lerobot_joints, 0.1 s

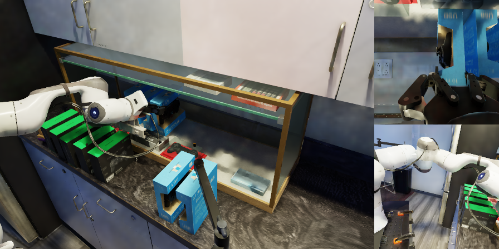R joints 37 76 -75 -93 142 158 -74, 766 -331 206, 79 -47 -40, 52 86 2, 55. Camera -252 -552 793, 83 8 -56, 6 -100 -6
{"j1.pos": 36.7, "j2.pos": 75.8, "j3.pos": -75.2, "j4.pos": -93.0, "j5.pos": 142.4, "j6.pos": 158.4, "j7.pos": -74.2, "grip.pos": 62}

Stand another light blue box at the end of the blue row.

{"j1.pos": 43.6, "j2.pos": 74.7, "j3.pos": -81.1, "j4.pos": -102.6, "j5.pos": 147.9, "j6.pos": 155.8, "j7.pos": -79.0, "grip.pos": 18}
